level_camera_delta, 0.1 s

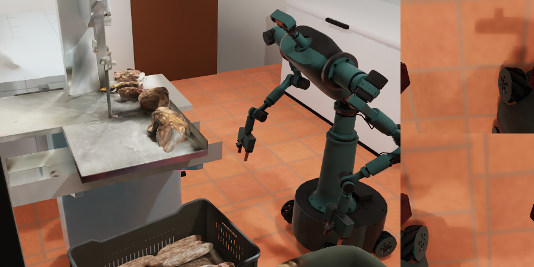R 247 1426 2432, -16 99 -3, -30 -2 95, 86. L 591 1432 1695, -13 99 -2, -34 -3 94, 86. Base. Camera 1410, 0 47 88, 100 0 0

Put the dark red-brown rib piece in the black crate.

R500500500 L500500500500500500500 B507492496
